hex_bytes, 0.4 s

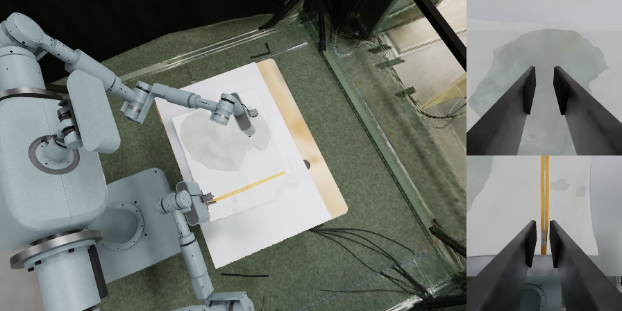R -97 1134 141, 39 91 16, 38 1 -93, 18. L 62 1108 460, 27 96 11, 37 0 -93, 25. Camera 1168, -1 96 28, 100 1 0

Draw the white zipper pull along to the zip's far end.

80D7FE816800809822FFF7F280683A7F780C80DBA0
